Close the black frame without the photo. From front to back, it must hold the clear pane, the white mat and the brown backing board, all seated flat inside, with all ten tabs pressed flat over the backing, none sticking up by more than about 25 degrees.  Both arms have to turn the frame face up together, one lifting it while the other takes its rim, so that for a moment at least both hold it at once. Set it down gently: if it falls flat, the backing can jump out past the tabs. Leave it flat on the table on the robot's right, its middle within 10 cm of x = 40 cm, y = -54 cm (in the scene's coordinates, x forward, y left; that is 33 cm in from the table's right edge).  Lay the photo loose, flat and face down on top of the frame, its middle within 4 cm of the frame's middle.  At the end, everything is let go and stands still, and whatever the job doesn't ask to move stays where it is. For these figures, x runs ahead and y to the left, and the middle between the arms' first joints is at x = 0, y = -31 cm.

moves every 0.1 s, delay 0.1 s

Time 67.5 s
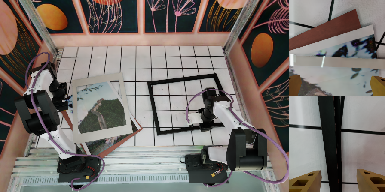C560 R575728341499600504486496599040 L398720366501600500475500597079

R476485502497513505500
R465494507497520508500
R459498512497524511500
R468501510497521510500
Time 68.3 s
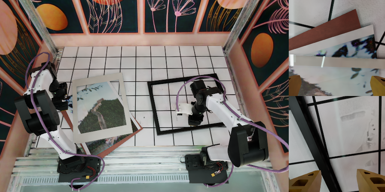C560 R559723346488599502516500599040 L398720366501600500475500597079

R460500524499522513500
R465500521499518511500
R462500524498519512500
R459499525497521513500
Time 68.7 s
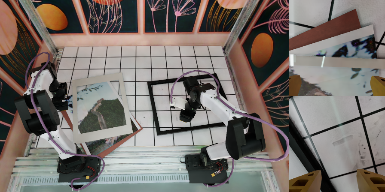C560 R551723350481598503533504594040 L398720366501600500475500597079

R464499522498517512500
R460499523497518513500 L499500507
R457498524495520514500 L498501514500501500500
R462499522496516512500 L498501514
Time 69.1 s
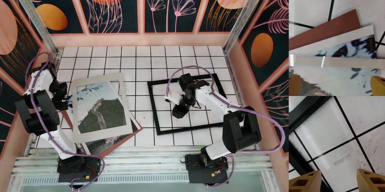C560 R541722355473596502548512587040 L398720367501600500475500597079

R460499523494517513500 L499501516
R457499524493519513500 L500501516
R463500520494515511500 L501500515
R459500521493516512500 L502501514498502500500
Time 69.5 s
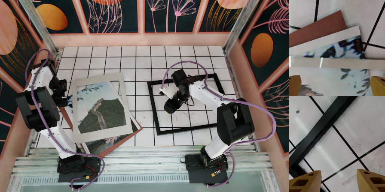C560 R531722360466594501560521577040 L396721373500600502476498597079

R457499522491517513500 L503502513497502500500
R462499521492514512500 L503502511497502500500
R459499522491515513500 L502502511497502499500
R456499521489516513500 L502502511497502499500
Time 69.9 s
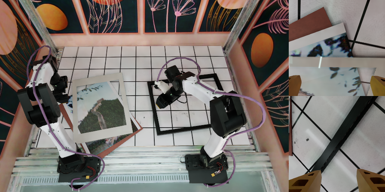C560 R523722365459591499569532565040 L396721378500600502477498597079

R461500519491513511500 L502502509497502499500
R458500519489514512500 L503503510497502499500
R457500520487515512500 L504503510496502499500
R462500518489512511500 L503502509496502499500
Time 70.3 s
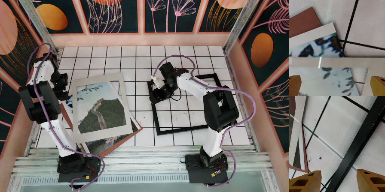C560 R513721370451587496575544550040 L395721383500600503477497597079

R459501518487512511500 L504502503496502499500
R457501518484513511500 L505502497496502499500
R463501516487510509500 L505502495496501499500
R462504512485510508500 L504502496497501499500
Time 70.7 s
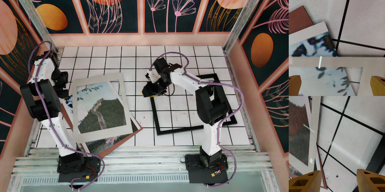C560 R503720377444582493576555535040 L395721385500600502478498597079

R460507510482511508500 L504502496497501499500
R456515510483510508500 L504502497497501500500
R459524505485508507500 L503501498
R471523499489505505500 L501501499
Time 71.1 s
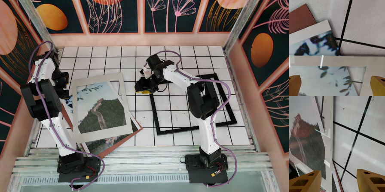C560 R493723379439579488576562519040 L396722384501600500479500598079

R475523500494503504500
R476520503498501505500
R476522504500500505500
R479521503501500505500
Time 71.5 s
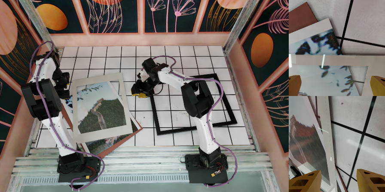C560 R489728378439578485577563513040 L396722384500600499479501598079

R482520503501500504500
R485519502501499504500
R489521500
R491524499499499502500
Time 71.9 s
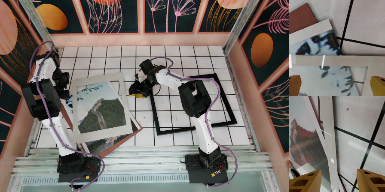C560 R486730379437577487576564514040 L396722384500600499479501598079

R492524498
R492523497
R493525496498499500500
R493527495
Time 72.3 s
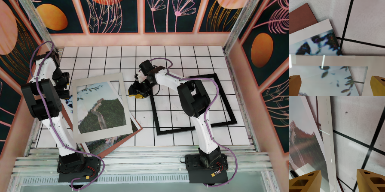C560 R485731379437577487576564514040 L396722384500600499479501598079

R494526496
R495523497
R495520498
R495519497
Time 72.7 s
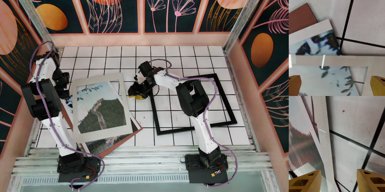C560 R485733379438577486576564513040 L396722384500600499479501598079

R495519497
R496519497
R496517497
R497510498
